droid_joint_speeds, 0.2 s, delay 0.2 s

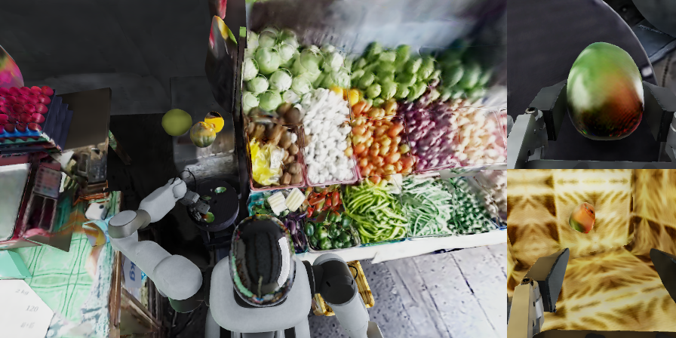R joints -97 66 33 66 13 -28 -1, 21 -501 228, 5 -25 -97, 1 -97 25, 70. L joints -1 -42 68 -67 -14 -22 60, 417 243 481, -22 -41 -88, -88 48 0, 57. Camera -94 26 1868, 50 -3 -86, -6 -100 1

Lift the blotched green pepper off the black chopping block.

[-0.12, -0.06, 0.05, 0.14, 0.12, 0.01, -0.10, 0.28, -0.02, 0.10, -0.02, -0.14, 0.00, 0.01, -0.03, 0.52]
